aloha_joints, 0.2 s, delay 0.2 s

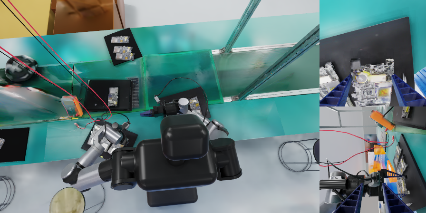R joints -36 -16 43 -63 -133 57 -112, 308 159 171, -1 100 0, 0 0 -100, 35. L joints 12 65 -16 -132 47 78 88, 173 320 47, 4 -4 -100, -63 -77 1, 71. Camera 0 55 1288, 30 -2 -95, -9 -100 -1
[0.201, 1.133, -0.287, -2.297, 0.818, 1.362, 1.544, 0.68, -0.632, -0.287, 0.751, -1.091, -2.315, 0.993, -1.955, 0.34]

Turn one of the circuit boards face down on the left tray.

[0.078, 1.137, -0.208, -2.353, 0.938, 1.525, 1.376, 0.29, -0.635, -0.288, 0.755, -1.092, -2.326, 0.991, -1.957, 0.35]
